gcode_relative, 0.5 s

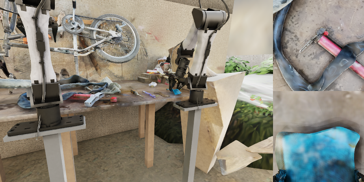R 215 -343 32, 21 21 -96, -2 -98 -21, 56. L 274 355 303, 48 -1 -88, 2 -100 2, 94. Camera -476 202 207, 90 -37 -22, -38 -93 0

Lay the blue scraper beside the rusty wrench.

T1 G91 G1 X-0.4 Y0.2 Z-3.5 A0.2 B0.0 C-0.2 S16.0
